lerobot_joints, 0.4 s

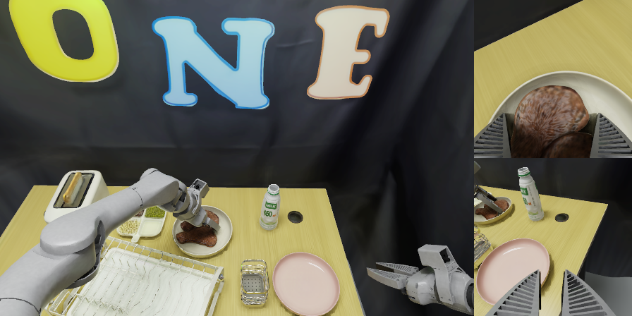R joints -101 -63 48 -103 50 -35 45, 447 -439 164, 60 44 -66, 49 -86 -13, 30. L joints -23 15 93 -46 -83 46 1, 711 63 26, 40 -21 -89, -51 -86 -3, 115. Camera 0 -22 963, 75 -3 -66, -1 -100 3
{"right_j1.pos": -101.2, "right_j2.pos": -63.3, "right_j3.pos": 47.7, "right_j4.pos": -103.4, "right_j5.pos": 50.1, "right_j6.pos": -34.6, "right_j7.pos": 45.3, "right_grip.pos": 25, "left_j1.pos": -23.2, "left_j2.pos": 15.5, "left_j3.pos": 93.2, "left_j4.pos": -45.6, "left_j5.pos": -83.0, "left_j6.pos": 46.1, "left_j7.pos": 1.5, "left_grip.pos": 96}

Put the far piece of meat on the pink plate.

{"right_j1.pos": -101.2, "right_j2.pos": -63.3, "right_j3.pos": 47.6, "right_j4.pos": -103.4, "right_j5.pos": 50.1, "right_j6.pos": -34.6, "right_j7.pos": 45.3, "right_grip.pos": 27, "left_j1.pos": -22.5, "left_j2.pos": 14.4, "left_j3.pos": 93.7, "left_j4.pos": -43.8, "left_j5.pos": -82.2, "left_j6.pos": 45.0, "left_j7.pos": 0.4, "left_grip.pos": 97}
